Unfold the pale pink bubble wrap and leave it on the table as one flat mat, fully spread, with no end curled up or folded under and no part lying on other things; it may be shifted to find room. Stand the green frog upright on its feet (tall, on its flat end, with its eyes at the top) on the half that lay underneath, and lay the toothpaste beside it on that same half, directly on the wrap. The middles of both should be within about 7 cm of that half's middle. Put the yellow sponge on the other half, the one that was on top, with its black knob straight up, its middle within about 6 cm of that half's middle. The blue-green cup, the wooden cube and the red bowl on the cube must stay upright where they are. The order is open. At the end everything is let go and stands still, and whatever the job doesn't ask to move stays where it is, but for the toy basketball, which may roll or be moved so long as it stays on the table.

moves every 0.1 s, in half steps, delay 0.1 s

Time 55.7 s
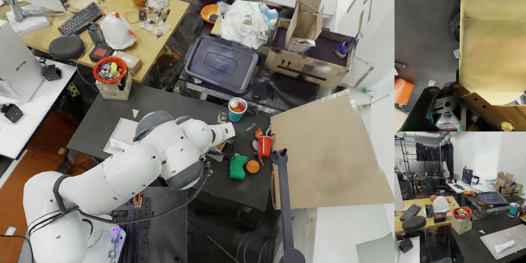C563 R532789398528584547414500551068e480653316

R498504501
R498504501
R500504500
R496478493
R496450485
R494424477
R494402471
R497418471
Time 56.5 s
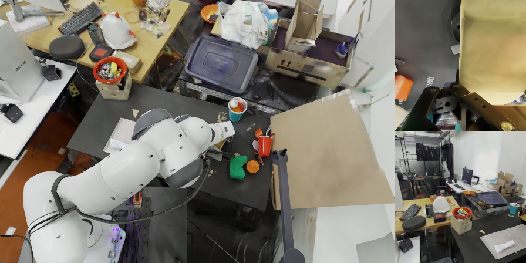C563 R531785398528584547414500551068e480649316

R496442473
R495468478
R495486484
R498492488
R501492492
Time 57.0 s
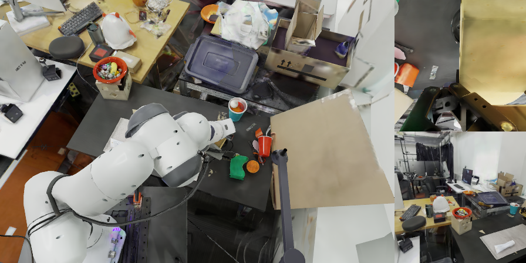C563 R530778395528584546414500551068e479641314

R503488495
R504488499
R501490502
R500496503
hold
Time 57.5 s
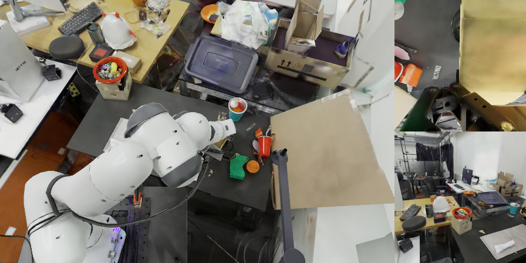C563 R531776394528584546415500553068e479640313

R498504501
R500504500
hold
hold
hold
